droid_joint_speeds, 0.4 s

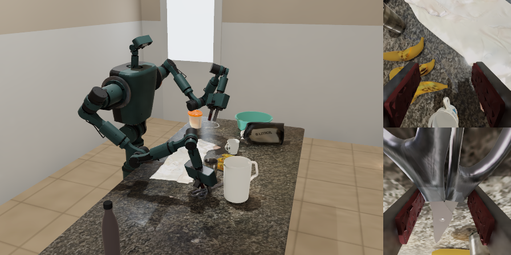R joints 147 -96 84 65 20 -103 -50, 525 -307 14, 15 34 -93, -91 41 0, 36. L joints -142 -107 118 -94 -46 121 67, 429 95 226, -13 -49 -86, -77 60 -22, 41. Camera 948 -1679 847, -32 88 -34, 94 34 0

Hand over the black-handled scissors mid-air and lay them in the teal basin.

[0.02, 0.01, 0.01, 0.06, 0.01, -0.08, 0.02, 1.00, 0.00, 0.00, 0.00, 0.00, 0.00, 0.00, 0.00, 0.52]
